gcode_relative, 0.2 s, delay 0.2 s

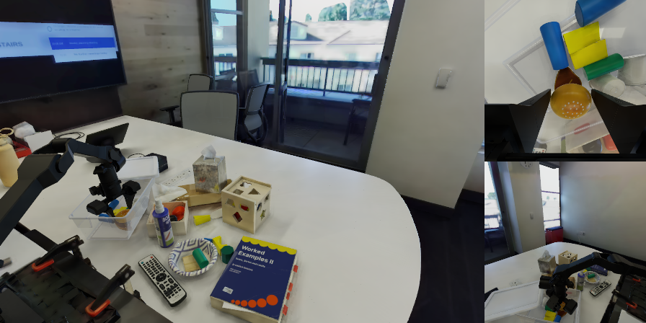R 450 252 56, 4 -5 -100, 100 -1 4, 62. Camera -10 -533 640, 79 44 -43, 48 -87 -1

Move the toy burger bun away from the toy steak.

G91 G1 X0.1 Y0.6 Z2.5 A0.0 B0.0 C0.0 S56.0
